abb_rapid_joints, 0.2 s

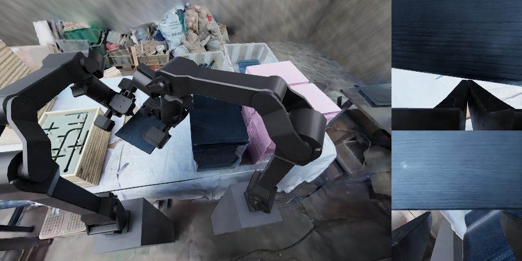R joints 49 96 85 -65 1 -4, 236 35 345, 17 16 -97, 79 -61 4, 60. L joints -1 92 79 -63 17 125, 337 178 346, 23 -29 -93, -75 55 -36, 0. Camera -80 -8 766, 58 -9 -81, -14 -99 0
T_ROB_R: MoveAbsJ [49.3,96.0,84.9,-65.3,1.4,-3.9], vmax, fine, tool0;
T_ROB_R: g_MoveTo 60.0;
T_ROB_L: MoveAbsJ [-0.6,91.9,78.7,-63.0,16.8,124.7], vmax, fine, tool0;
T_ROB_L: g_MoveTo 0.0;

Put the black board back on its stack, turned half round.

T_ROB_R: MoveAbsJ [48.8,93.7,83.8,-65.2,1.4,-2.5], vmax, fine, tool0;
T_ROB_R: g_MoveTo 60.2;
T_ROB_L: MoveAbsJ [-3.5,92.4,79.9,-64.3,18.3,124.7], vmax, fine, tool0;
